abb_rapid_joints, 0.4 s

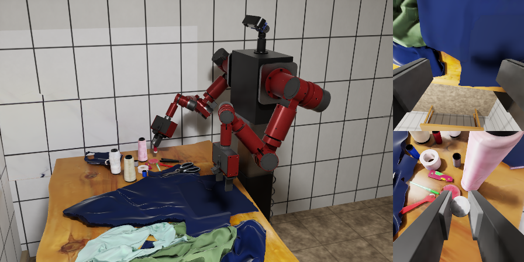R joints 132 -82 32 87 18 -76 -141, 493 -228 93, 54 19 -82, 34 -94 0, 19. L joints -114 -89 106 -116 -11 138 -23, 379 438 162, 1 0 -100, 1 -100 0, 78. Camera 945 1678 875, -32 -88 -34, -94 34 0
T_ROB_R: MoveAbsJ [132.5,-82.1,31.7,86.6,18.4,-75.7,-140.9], vmax, fine, tool0;
T_ROB_R: g_MoveTo 18.6;
T_ROB_L: MoveAbsJ [-113.9,-89.0,106.2,-116.4,-10.8,138.2,-23.1], vmax, fine, tool0;
T_ROB_L: g_MoveTo 77.6;

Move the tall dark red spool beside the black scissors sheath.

T_ROB_R: MoveAbsJ [123.5,-75.7,32.7,100.4,14.0,-79.0,-139.2], vmax, fine, tool0;
T_ROB_R: g_MoveTo 13.1;
